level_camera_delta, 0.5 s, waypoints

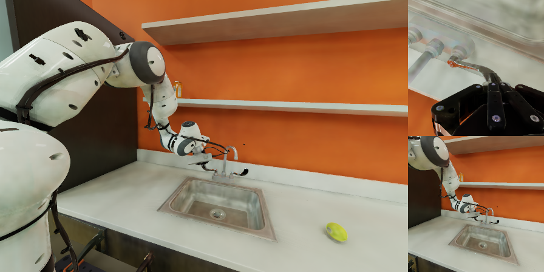R 18 333 858, 27 82 50, -96 29 4, 0. Camera 539, 1 15 99, 100 -5 0

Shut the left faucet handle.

R494507507500502502501
